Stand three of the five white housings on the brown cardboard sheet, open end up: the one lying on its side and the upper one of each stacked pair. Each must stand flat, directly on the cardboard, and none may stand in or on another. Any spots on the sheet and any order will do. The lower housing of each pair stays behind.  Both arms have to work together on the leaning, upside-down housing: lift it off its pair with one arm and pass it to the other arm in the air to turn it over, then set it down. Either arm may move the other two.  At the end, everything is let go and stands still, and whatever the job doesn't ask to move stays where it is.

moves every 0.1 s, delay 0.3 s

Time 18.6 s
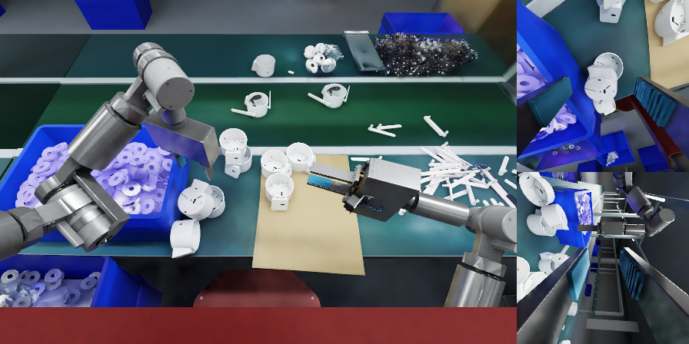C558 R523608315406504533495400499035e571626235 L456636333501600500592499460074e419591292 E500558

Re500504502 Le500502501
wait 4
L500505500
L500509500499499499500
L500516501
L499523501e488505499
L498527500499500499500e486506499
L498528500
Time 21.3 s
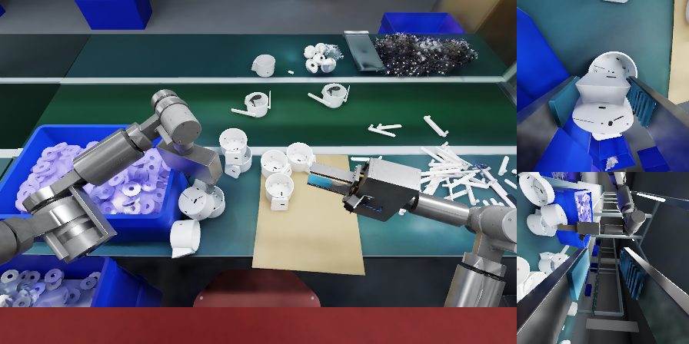C558 R523608315406504533495400499035e571626235 L456659334503600498592497460052e411596290 E500558

L501498500
L502496500
L505489500
L508482500
L512477500499500497490
L515474500499499494490
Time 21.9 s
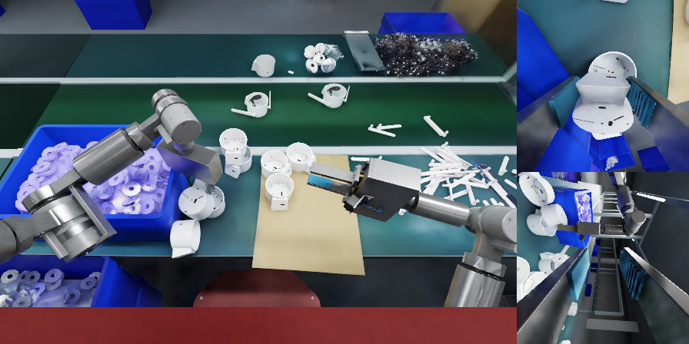C558 R523608315406504533495400499035e571626235 L457657334502600498592497460052e412595291 E500558

L519475500497499487490
L523478499495499482490e489495504
L525480499494499478490e486499501
L525482499493499475490
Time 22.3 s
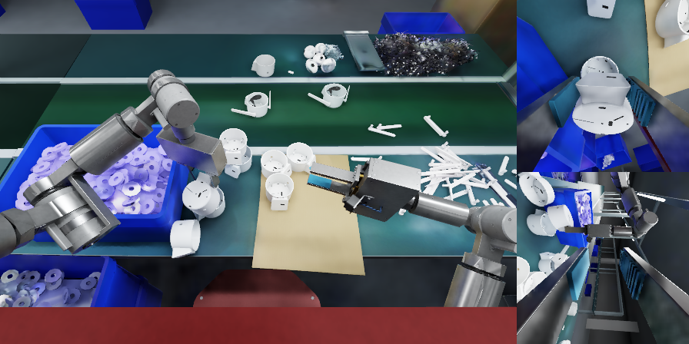C558 R523608315406504533495400499035e571626235 L464646333513599495591486461052e412592293 E500558

L526483499492498475490
L526483499493498475490
L526482499493498474490
L526483499492498474490
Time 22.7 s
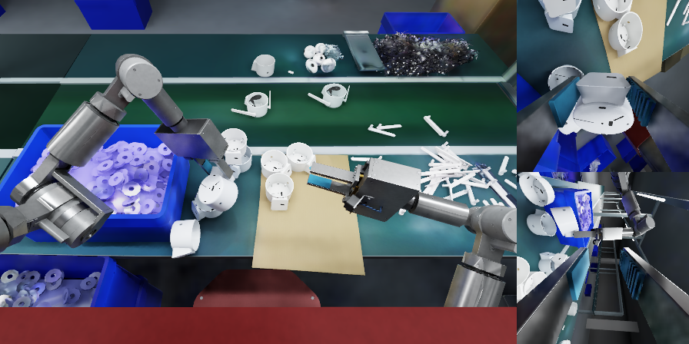C558 R523608315406504533495400499035e571626235 L475637333547587486580451466052e408593292 E500558

L526482499492498474490
L526482499493498475490
L526481499493498475490
L525481499492499474490e506501499
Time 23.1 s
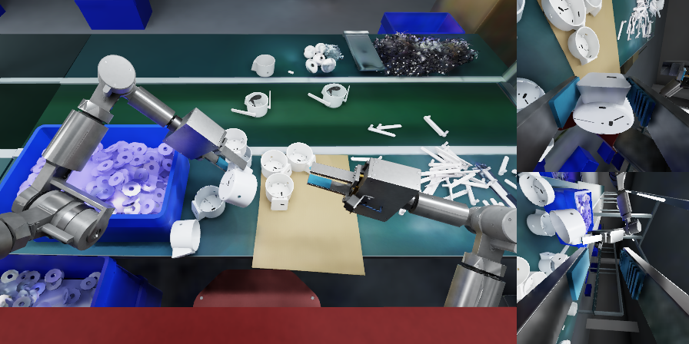C558 R523608315406504533495400499035e571626235 L486630333577560480555420475052e408597289 E500558

L523483500493499477490e506496502
L520484500494498480490
L514488500496499486490
L508493500497500492490
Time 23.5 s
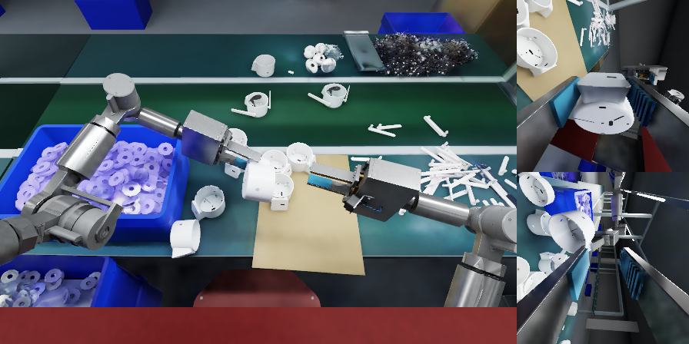C558 R523608315406504533495400499035e571626235 L497622332594525477522404485052e411597288 E500558

L504497501499500496490
hold
hold
hold
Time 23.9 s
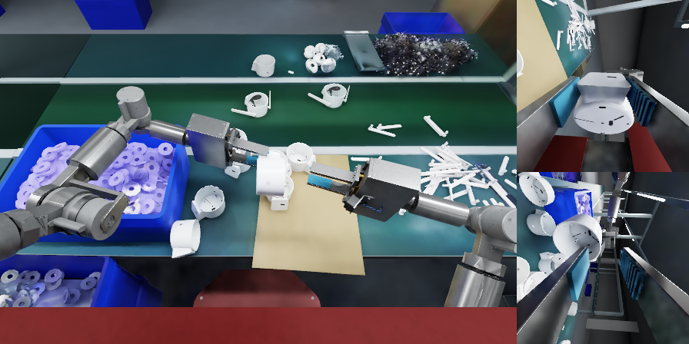C558 R523608315406504533495400499035e571626235 L501619332597510477508401489053e414595290 E500558

hold
R496501502
R493502503
R485503506e507502496
R478505508e508502495
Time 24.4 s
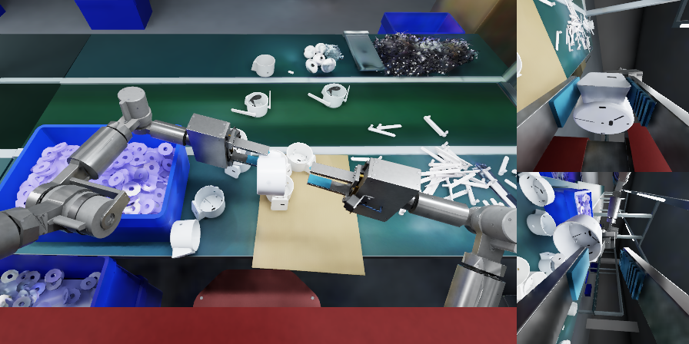C558 R522608315406504534495400499035e571626234 L501619332597510477508401488053e414594290 E500558

R476506508
R475504509
R479502508e504501500
R482501507e512502500
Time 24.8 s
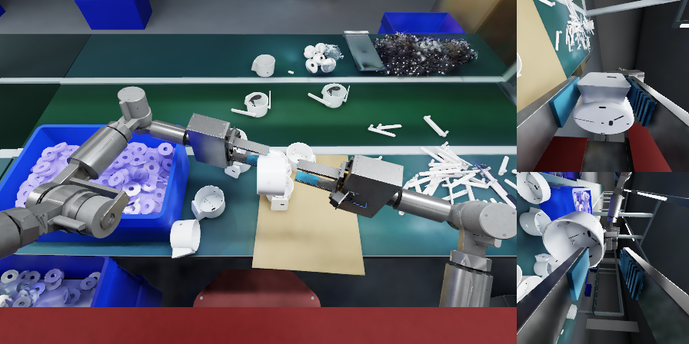C558 R514610318406504534495400500035e572626234 L501619332597510477508401488053e414594290 E500558

R487503504
R492502504
R495501502499501500464e514503500
R498500501499501500464e521504498
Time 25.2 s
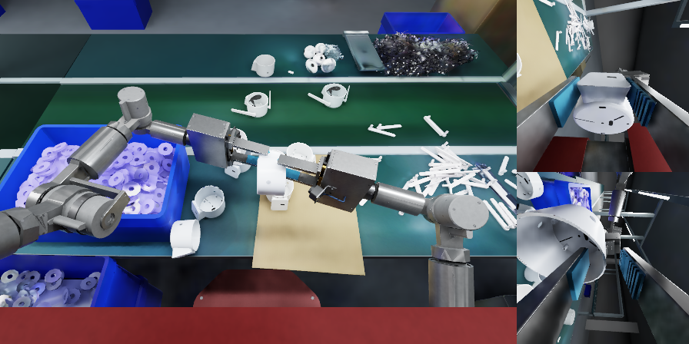C558 R506610321406504533495400499035e573626235 L501619332597510477508401488053e414594290 E500558

R500502500500500500489
R500501500500500500494
R500500500500500500494
R500500500500500500494
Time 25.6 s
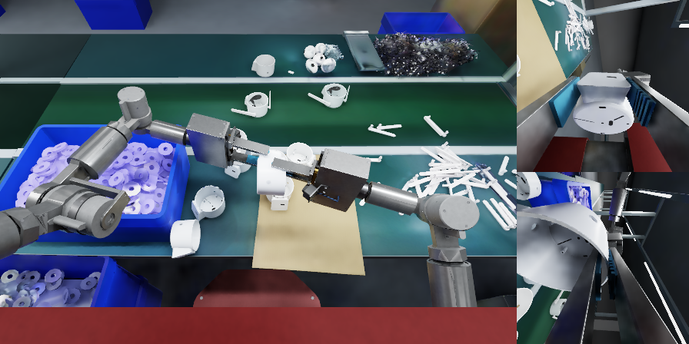C558 R504610322406504534496400500006e576626235 L501619332597510477507401489053e414594290 E500558

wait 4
L500500500500500500523
L500500500500500500523
L500500500500500500507
hold
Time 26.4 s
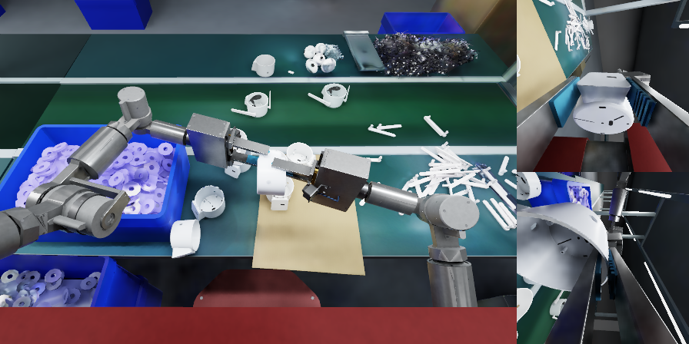C558 R504610322406504534496400500006e576626235 L501619332597510477507401488067e414594290 E500558

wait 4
R504500500 L497501500
R507500500 L494500501
R514503501501499497494e523502504 L489502505502499503500
R520506502501499495494e530502507 L486504508503498505500
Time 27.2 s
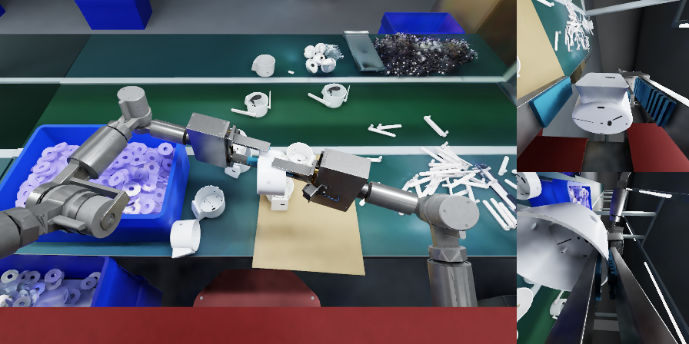C558 R505610322406504534496400500006e578626235 L501618333597510477507401488074e414595290 E500558

R522513505502498488494 L487508511507496510462
R521518507503497482494 L488513513511494515462
R520521510504497478494 L491517514513494518486
R519524511504497475494 L493519515514493520500e485509494
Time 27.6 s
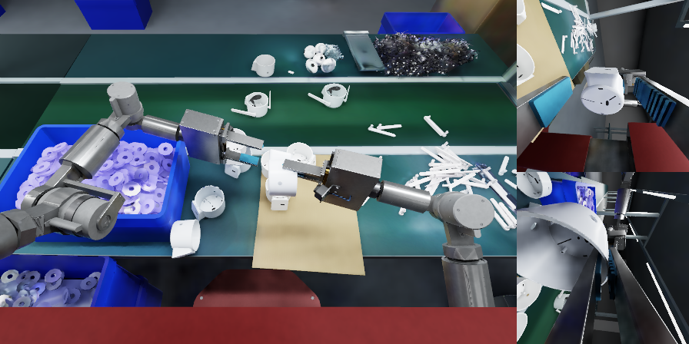C558 R513613323406512533486401499006e587626239 L496619336596519481516403483051e410597289 E500558

R518524512504496474494 L494519516515493520500e486507496
R518524512504496474494 L494520516515493521500
R519524512505496474495 L494518516515493521500
R519524511504496474495 L494518516515493520500
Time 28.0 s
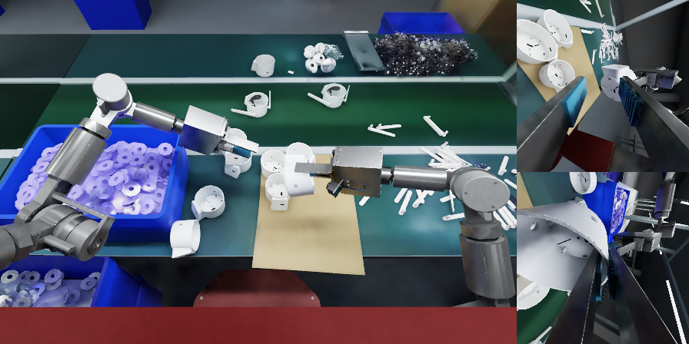C558 R520623327415543529452412491006e595623251 L492627343587549498546417467038e406602285 E500558

R518524511504496474495 L493518516515493521500
R518523512504496474495 L494517516515493521500
R519523512504496475495 L494517516515493521500
R519523512504496475495 L494517516514493521500
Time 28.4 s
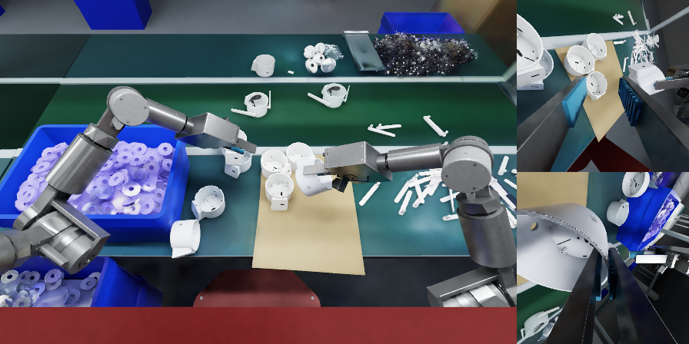C558 R528634332436572528423439482006e598617264 L489634350566572521573445459038e406603284 E500558

R518523512504496474495e486491517 L494516517514494520500
R518523511504496474495e483492514 L494515516515494520500
R515524509504496478495 L495514514514494519500
R513526509503497482495 L496512512512495516500
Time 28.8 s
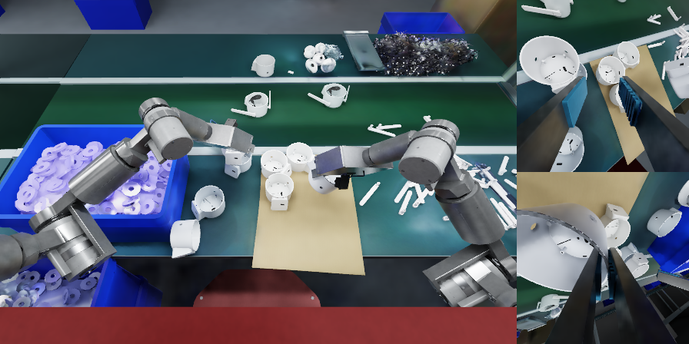C558 R537645337467589530407474475006e596612272 L486641358538581544589480459038e413603284 E500558

R508531506502498488495 L497508509508496511500
R504534503501498494495 L499505505504498507500
R502534501 L500502502502499503500e511504493
R501532500e496510487 Le508507492
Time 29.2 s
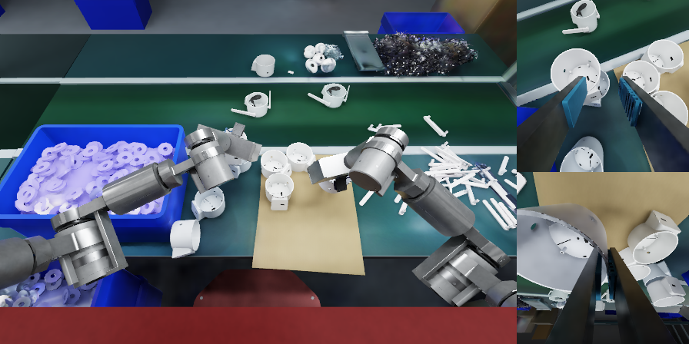C558 R542656341491593534404502471006e592611275 L484647363514579560594509466038e421603283 E500558

R500525499e495509488
R499519499
R500512500
R500506500
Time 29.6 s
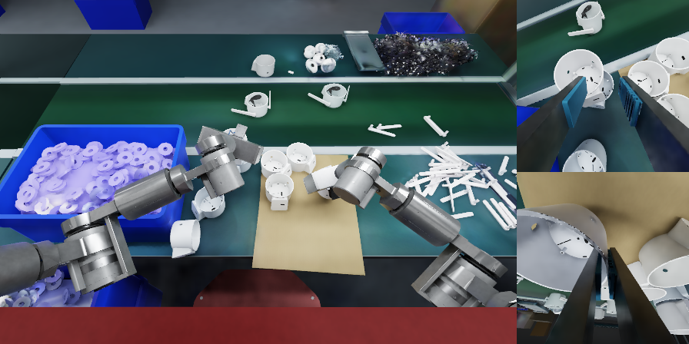C558 R543670341493594534405504470006e591613271 L484647364512578561594512467038e424604282 E500558

R500503500
hold
hold
hold
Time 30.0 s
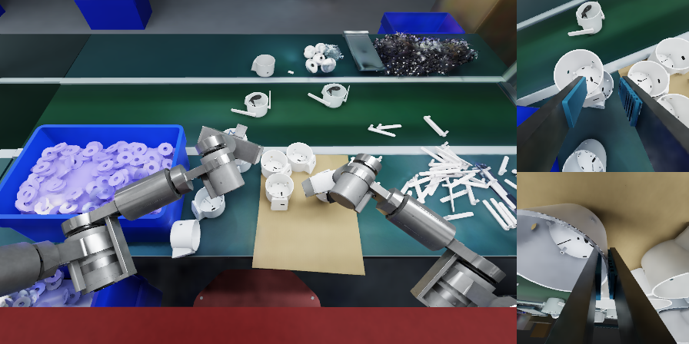C558 R543672342493594534405504470006e591614269 L484647364512578561594512468038e424604282 E500558

R500502500
R500503500
R500504500
R500504500
R500504500
R500502500
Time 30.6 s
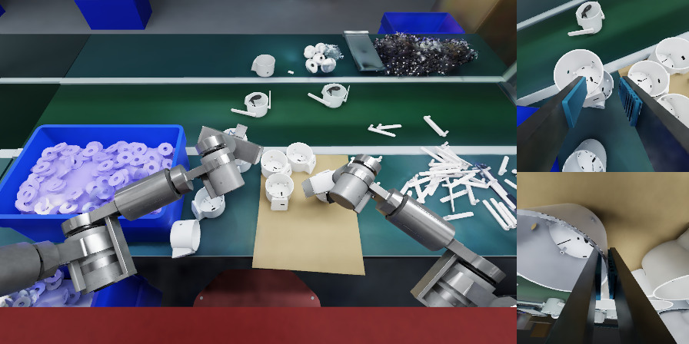C558 R543673342493594534405504470006e591614269 L484647363512578561594512467038e424604282 E500558

R500502500
R500503500
R500504500
R500504500
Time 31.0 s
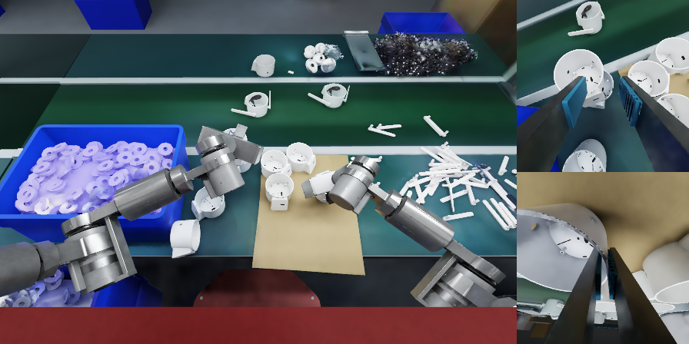C558 R543674342493594534405504470006e591615269 L484647363512578561594512467038e424604282 E500558

R500500500
R500500500
hold
R500500500
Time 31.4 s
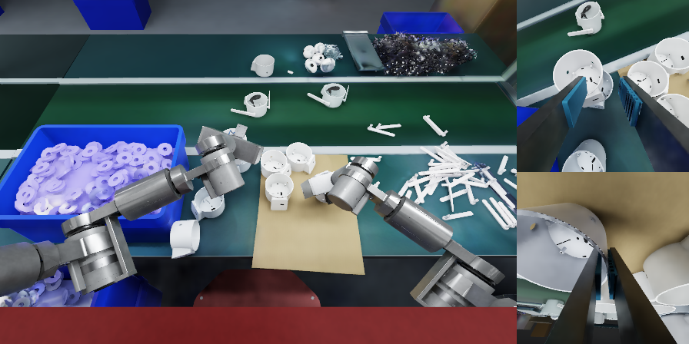C558 R543675342493594535405504470006e591615269 L485647364512578561594512467038e424604282 E500558

R500499499
hold
R500500500500500500521 L500503503
R500500500500500500521 L500506505
R500500500500500500507 L501512510
L502517514500499499500
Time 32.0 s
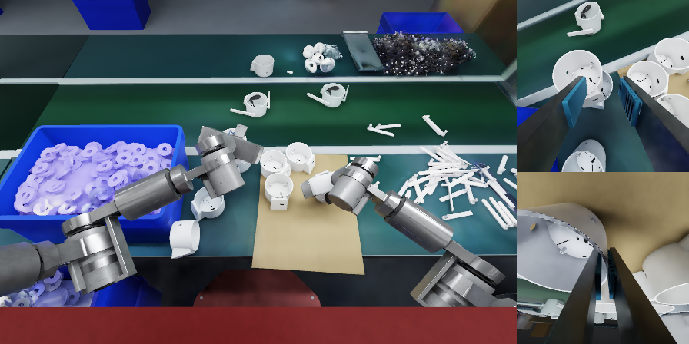C558 R542675342492594534405504469018e591615269 L484648364511578561594512468038e424604282 E500558

R500497500 L502518515
R500494500 L502518516500499499500
R500486499 L502516513
R501479498500501501500 L502513511
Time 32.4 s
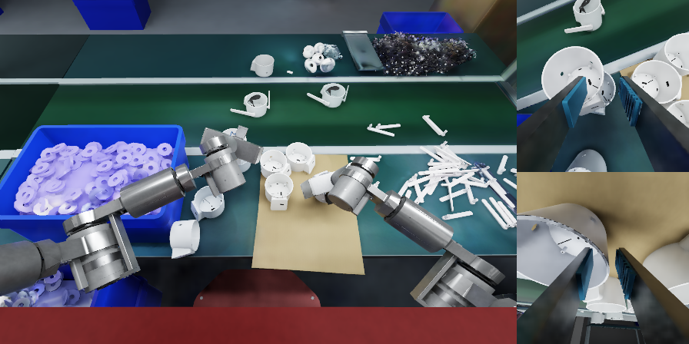C558 R542674341493594534405504469026e591615269 L484655369511578561594511468038e426602283 E500558

R502477496497504505510 L502509508
R503477495494506509510 L501506505
R504481494491509515500 L501503503500500500463
R505484492489513520500 L500501501500499500463
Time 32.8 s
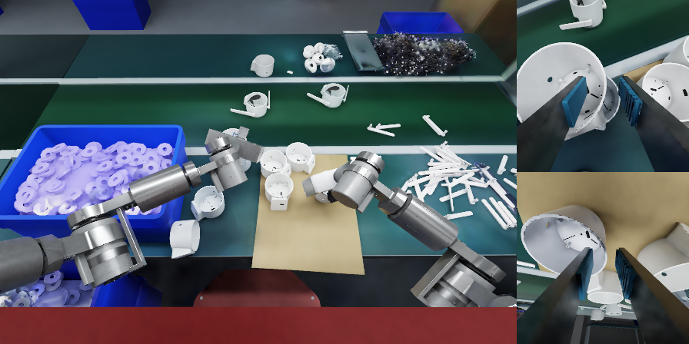C558 R543667340490594532404500471033e592614270 L485661374511578561594511469038e428600284 E500558

R506485491488515522500e507505493 L501500501500499500488
R506485491487515523500e506506492 L500501500500500500493
R506486490486515523500 L500500500500500500493
R506486490486515523500 L500501500500500500493
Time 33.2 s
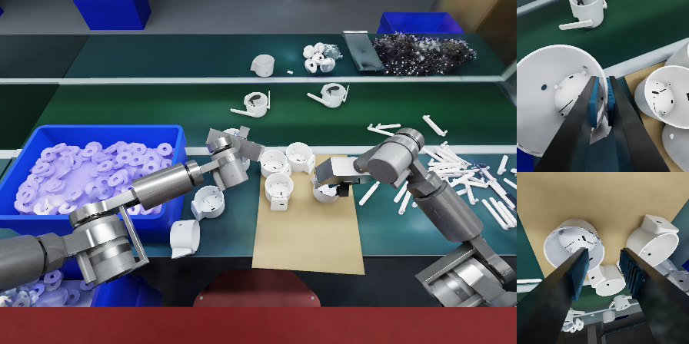C558 R545658337469593521405470491035e596614270 L485661374511578561595511469008e429599284 E500558

R506486491487515523500
R507485491487515523500
R507485491487515523500
R506485491487515523500
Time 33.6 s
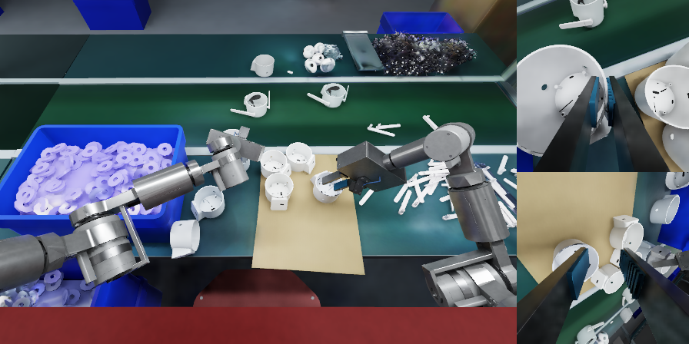C558 R547651333441580513423440521035e599616265 L485661374511578561595511470008e429599284 E500558

R506485491487515524500
R507485491487515524500
R507487492488513521500e495509482
R505489493489512518500e492508484
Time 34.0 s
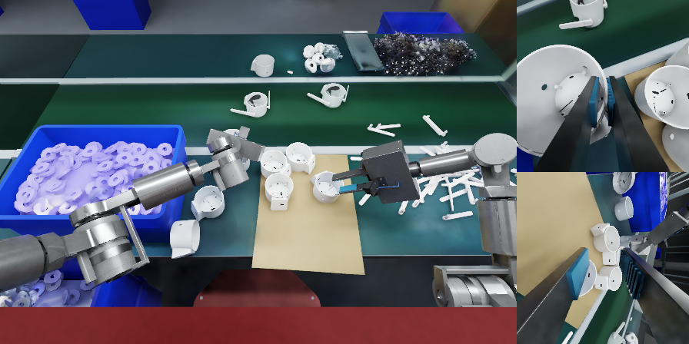C558 R550644329419557515456425550035e602620258 L485661374511578561595511470008e429599284 E500558

R503492495492508512500
R502495497496505507500
R501498499498502504500
hold
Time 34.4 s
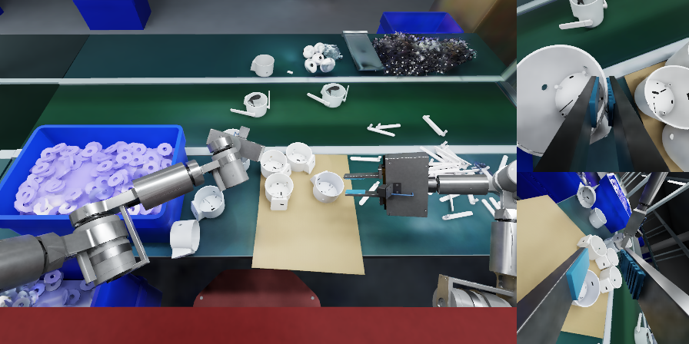C558 R553640326410538522486428568035e601623251 L485661374511578561595511469008e429599284 E500558

hold
hold
hold
L501498500
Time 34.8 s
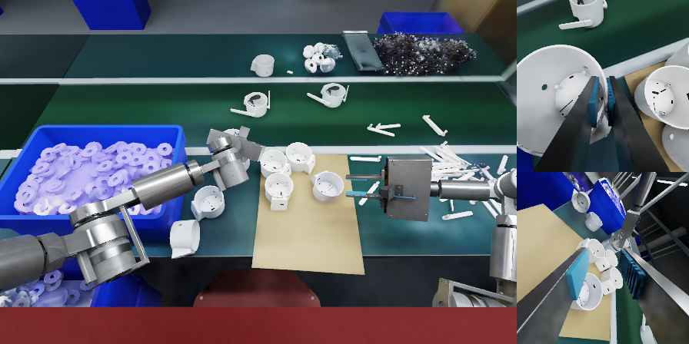C558 R553639326409535523490429569035e600624250 L485661374511578561595511469008e429599284 E500558

L502496500
L508491499
L513486497
L519485489500503500493
L524485482499506500493
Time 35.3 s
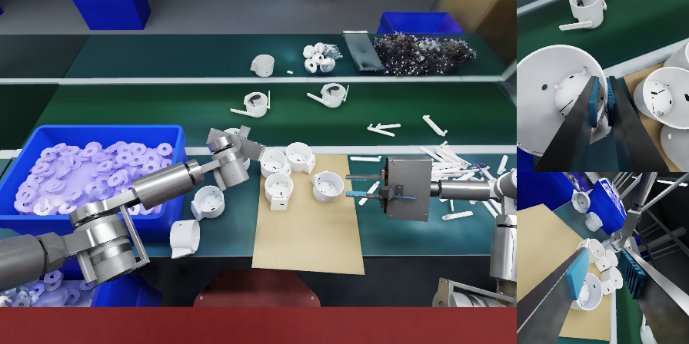C558 R553639326409535523490429569035e600624250 L487659374511578561595511470008e430598284 E500558

L524489470499513500493
L522494459499519500493
L519499450498523500493
L518501445498526500493
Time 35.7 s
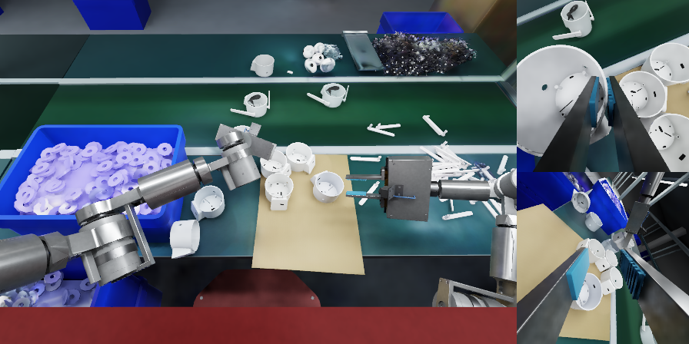C558 R553639326409535523490429569035e600624250 L497651367519578560590510459008e431599283 E500558

L516502443498527500493e484522483
L516502443497527501493e491519481
L517502444497526500493
L517501444498527500493
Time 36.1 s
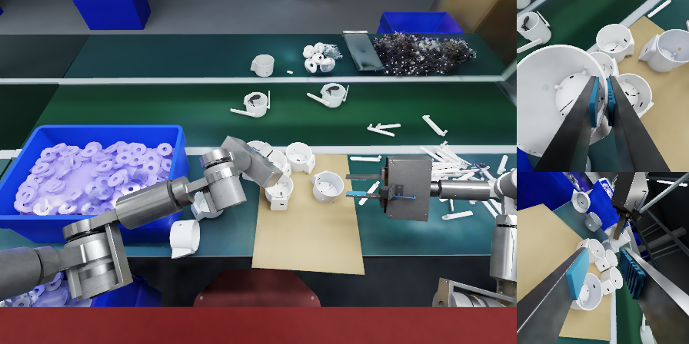C558 R553639326409535523490429569035e600624250 L505651343539580546567510427008e422607279 E500558

L516501444498527500493
L516501444498526500493e507509486
L515507452498522501493e513512480
L514512459497518500493
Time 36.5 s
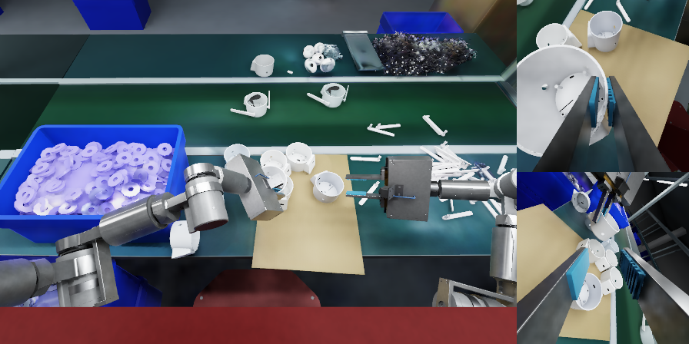C558 R553639326409535523490429569035e600624250 L513651319553581524532507405008e419612274 E500558

L511521472499511500493
L508531483499505500493e507513477
L505533490e509514474
L504532494
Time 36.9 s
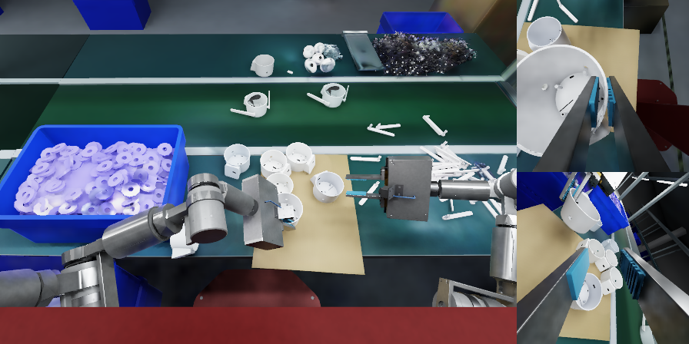C558 R553639326409535523490429569035e600624250 L520656302557582507505505400008e421615269 E500558

L503525497
L502519498
L501512499e506505486
L500506499e507505486
